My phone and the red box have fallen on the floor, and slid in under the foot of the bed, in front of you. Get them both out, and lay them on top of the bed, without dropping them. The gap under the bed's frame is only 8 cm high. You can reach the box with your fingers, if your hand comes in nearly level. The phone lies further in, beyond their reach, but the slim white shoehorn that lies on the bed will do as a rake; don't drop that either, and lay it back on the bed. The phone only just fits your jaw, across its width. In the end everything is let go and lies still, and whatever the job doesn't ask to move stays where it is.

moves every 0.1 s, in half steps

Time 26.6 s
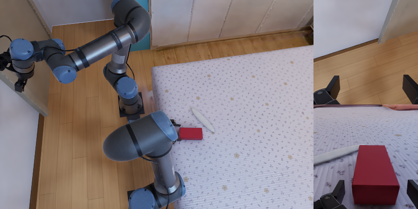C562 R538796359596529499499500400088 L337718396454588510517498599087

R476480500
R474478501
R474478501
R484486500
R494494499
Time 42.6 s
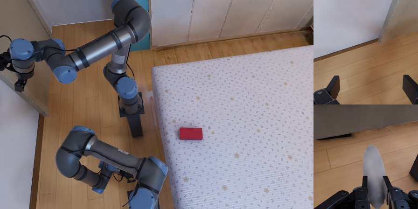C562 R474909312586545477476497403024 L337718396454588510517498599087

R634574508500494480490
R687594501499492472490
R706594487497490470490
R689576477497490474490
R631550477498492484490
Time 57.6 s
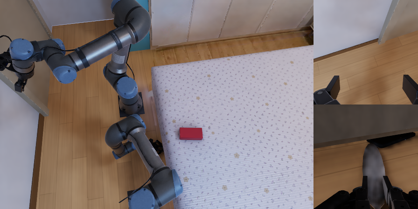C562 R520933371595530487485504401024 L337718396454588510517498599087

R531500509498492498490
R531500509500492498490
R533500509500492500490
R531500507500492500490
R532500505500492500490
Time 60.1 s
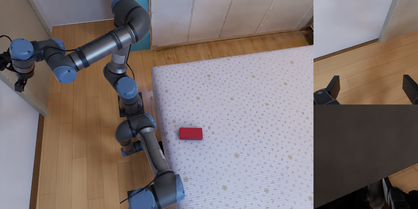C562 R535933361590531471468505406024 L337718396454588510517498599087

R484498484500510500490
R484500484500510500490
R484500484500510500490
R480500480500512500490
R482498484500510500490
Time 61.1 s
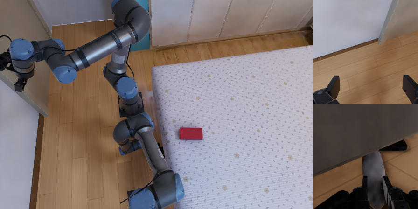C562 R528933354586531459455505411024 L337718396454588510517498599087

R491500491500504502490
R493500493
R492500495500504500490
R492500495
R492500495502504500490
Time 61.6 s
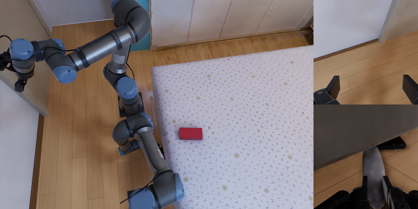C562 R526933353584532457453505412024 L337718396454588510517498599087

R495500493
R495498493
R494498497500502500490
R494498497
R494500497
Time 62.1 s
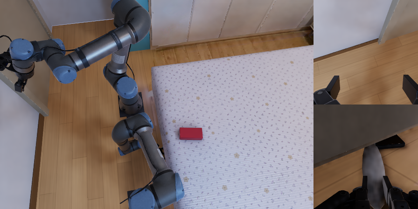C562 R525933351584532455452505413024 L337718396454588510517498599087

R496500496500502500490
R494500497
R496500496
R496500496500502500490
R496500496
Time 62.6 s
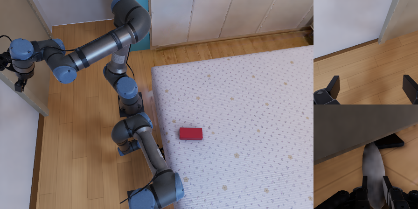C562 R524933350583532454450505413024 L337718396454588510517498599087

R496500496
R496500498500502500490
R496500496
R496500498
hold
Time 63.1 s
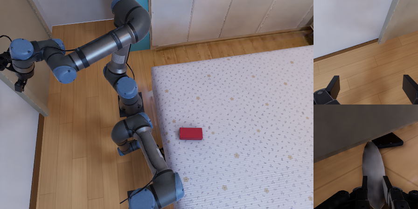C562 R523933350583532454449505414024 L337718396454588510517498599087

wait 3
R511498493
R521498488500496500490
R532498485500494500490
R523500492
R523500492500496500490
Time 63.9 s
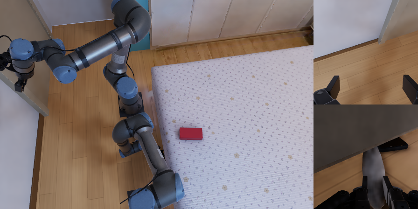C562 R527933348584532456452505413024 L337718396454588510517498599087

R523500490500494500490
R532500485500492500490
R524500486500494500490
R524500486500494500490
R524500484498492500490
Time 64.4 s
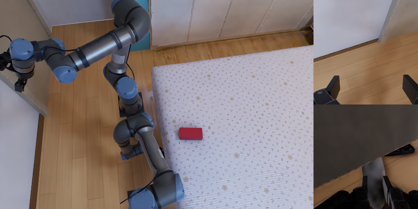C562 R533933345586532460456506410024 L337718396454588510517498599087

R530500481498490500490
R524500484500492500490
R524500484500492500490
R524500484500492500490
R528500481498490500490
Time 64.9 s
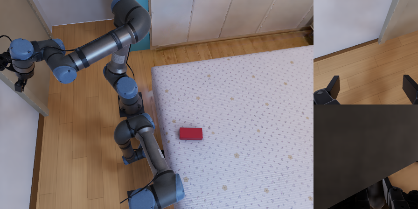C562 R537933342588532466462505408024 L337718396454588510517498599087

R522500484500492500490
R506502481500504500490
R492502479498516502490
R487500471498522502490
R487498472500522502490
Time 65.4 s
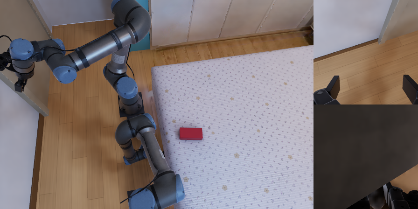C562 R538933337586532460456504410024 L337718396454588510517498599087

R490498479502516500490
R490500477500514500490
R493500475500512500490
R493500475500512500490
R495500473502512500490
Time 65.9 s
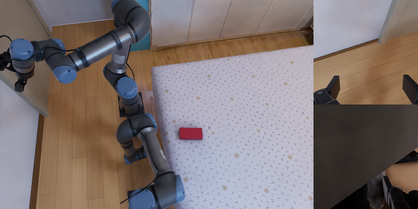C562 R536933331581533451447504415024 L337718396454588510517498599087

R493498471502514502490
R493498473502512502490
R491500475500512502490
R491500473500514500490
R491500473500514500490
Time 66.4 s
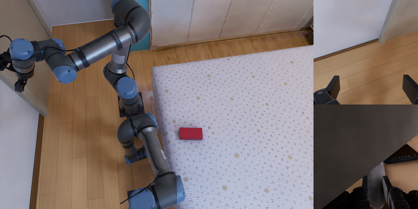C562 R534933325575534443438504422024 L337718396454588510517498599087

R491500473500514500490
R489500475500516500490
R490498477500516500490
R488498479502516500490
R486500480502516500490
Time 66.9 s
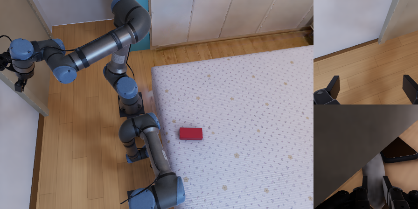C562 R532933319568534435429504429024 L337718396454588510517498599087

R488500481500514500490
R488500485500516500490
R486500484500516502490
R487500487502516500490
R486498499500498500490
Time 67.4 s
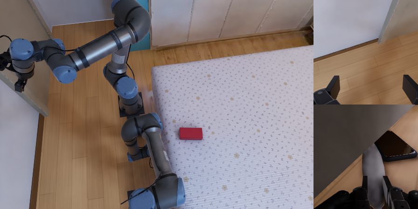C562 R529933315559534427422504438024 L337718396454588510517498599087

R487498507498486500490
R485498507496480502490
R490498503496484500490
R490496501496484500490
R492496503496484500490
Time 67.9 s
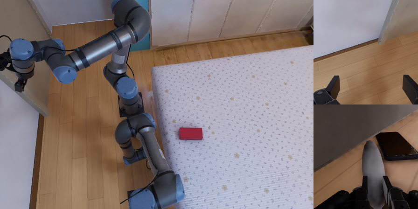C562 R526933317568533435430503428024 L337718396454588510517498599087

R492496501496486500490
R496498500498492500490
R494488499498490502490
R494478501498486502490
R489472505498484502490
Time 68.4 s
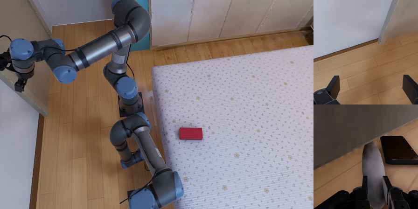C562 R524930317574532441438501422024 L337718396454588510517498599087

R493484505500490502490
R498494504
hold
hold
hold
R461488526502502500490
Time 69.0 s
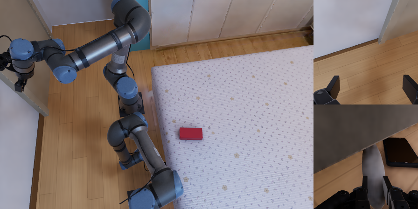C562 R523928318576532443440500420024 L337718396454588510517498599087

R361452580510502505490
R230402623519504510490
R284420590515502510490
R251398557515504510490
R244384524511504511490
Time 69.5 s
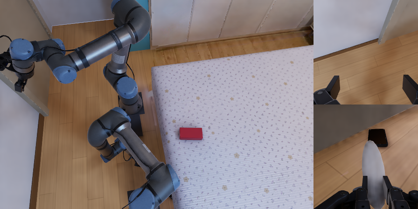C562 R476910335572543445438504422024 L337718396454588510517498599087

R275396521511504509490
R373436499505502507490
R458478496
R466482497
hold
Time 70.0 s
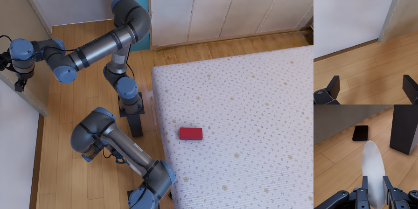C562 R451898336569548446437505423024 L337718396454588510517498599087

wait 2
R504488498498502498490
R510452499496502496490
R518398500495500491490
R530342497495500489490
R547302491493500485490
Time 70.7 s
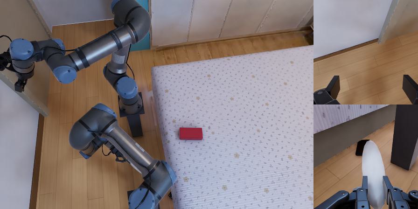C562 R455878336572542444437506423024 L337718396454588510517498599087

R567272479492502483490
R582256464488500481490
R598250450488500481490
R609256437488500483490
R618272426488500483490
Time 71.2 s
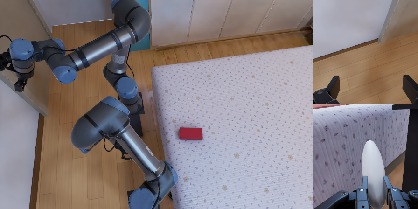C562 R473828327576527441437508423024 L337718396454588510517498599087

R619298420488500483490
R611330419490500485490
R594364427491500487490
R574400441493500491490
R546442463495500493490
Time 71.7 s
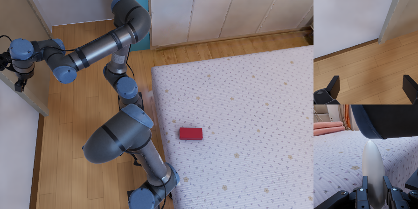C562 R498789309579512439438509422024 L337718396454588510517498599087

R522476484
R504494496
hold
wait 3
R512504505500498504490
R543514516501492510490
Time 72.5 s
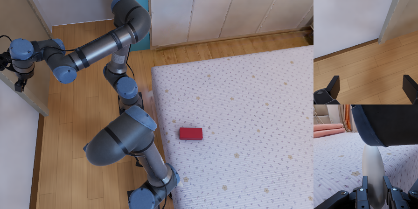C562 R501788308579512440439508421024 L337718396454588510517498599087

R585524531500484520490
R622532543501478526490
R646532547501474528490
R654526546503472524490
R651516538504470517490
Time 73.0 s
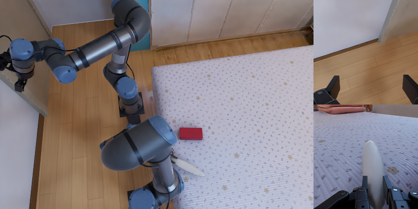C562 R530794318585529456454499411024 L337718396454588510517498599087

R634506528505474511490
R607498517504480504490
R567496509502488502490
R530498503502494500490
R506500499
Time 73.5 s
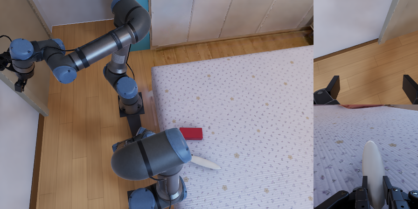C562 R548794321589532467465500406024 L337718396454588510517498599087

hold
hold
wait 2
R500514500
R500542500
R500552500
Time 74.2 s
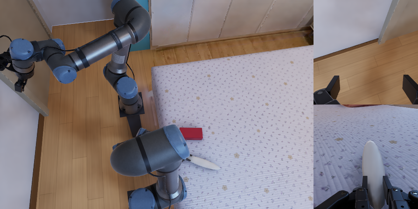C562 R548798321589533467465500406024 L337718396454588510517498599087

R502534498
R500510500
hold
hold
hold
R500500500500500500527
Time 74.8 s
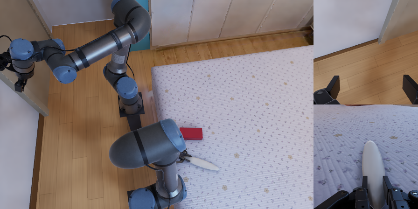C562 R548801321589533467465500406024 L337718396454588510517498599087

R500500500500500500527
R500500500500500500527
R500500500500500500518
R500500500500500500507
hold
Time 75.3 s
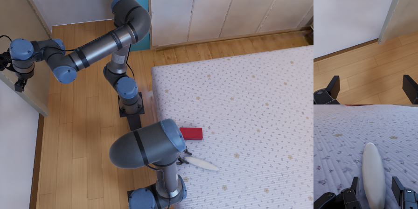C562 R548801321589533467465500406050 L337718396454588510517498599087

hold
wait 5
R498490502500500500538
R494478503500500500538
R489468505500500500537
R489468505500500500525
